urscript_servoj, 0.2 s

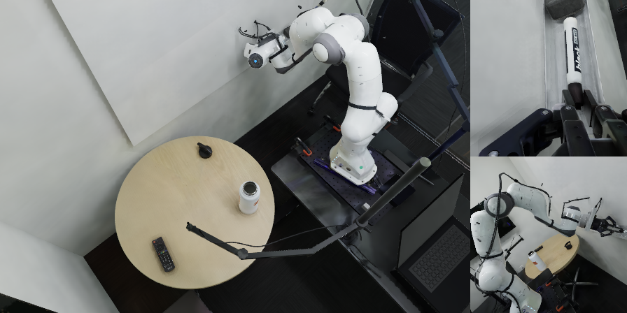R joints 0 30 0 -115 -92 136 2, 670 -128 241, 44 -70 -56, -79 0 -61, 17. Camera -226 870 1582, 35 -30 -89, -65 -76 0
servoj([-0.0029, 0.5249, 0.0007, -2.0011, -1.6120, 2.3729, 0.0377])
rq_move(206)

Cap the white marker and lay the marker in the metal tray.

servoj([-0.0025, 0.5195, 0.0029, -2.0052, -1.6147, 2.3644, 0.0384])
rq_move(254)
